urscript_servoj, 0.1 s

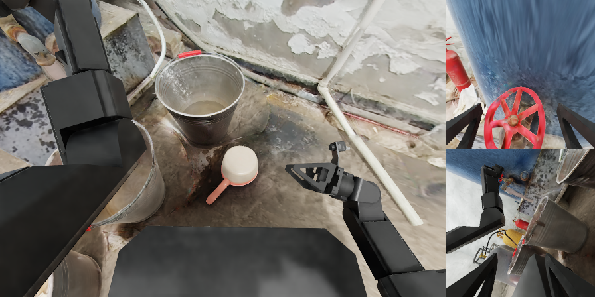R joints 6 19 7 -79 -109 42 68, 424 -142 369, 30 94 15, 39 2 -92, 55. L joints 50 -5 15 71 -45 43 -58, 667 496 650, 31 93 -22, 95 -32 -1, 87. Torso joints 300. Base. Camera 220 24 823, 50 2 -87, 1 -100 -1
servoj([0.1080, 0.3355, 0.1245, -1.3796, -1.9103, 0.7267, 1.1833]) # right
rq_move(114) # right
servoj([0.8743, -0.0861, 0.2575, 1.2446, -0.7774, 0.7549, -1.0140]) # left
rq_move(34) # left
set_torso([0.300])
set_base([0.000, 0.000, 0.0000])

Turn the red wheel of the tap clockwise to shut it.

rq_move(112) # right
servoj([0.8761, -0.0861, 0.2581, 1.2438, -0.7773, 0.7583, -1.0140]) # left
rq_move(137) # left
